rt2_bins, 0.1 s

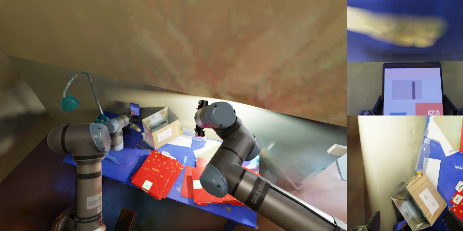R 532 -6 428, 61 19 -77, -79 0 -62, 87. L 840 423 60, 83 -14 -54, 17 99 0, 75. Camera -20 13 1039, 67 11 -73, 16 -99 0

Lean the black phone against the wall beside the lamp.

0 128 128 128 128 128 128 0 129 128 127 128 128 128 157
